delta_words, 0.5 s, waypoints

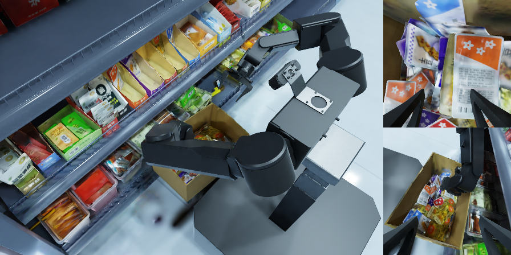R 148 903 776, -56 58 -58, -82 -28 51, 83. L -32 1189 623, 2 92 -40, -76 28 59, 61. Camera 1455, 0 83 56, 100 0 0

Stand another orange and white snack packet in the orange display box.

R right 0 open 2 L down 3 near 1 tipaway 0 open 1
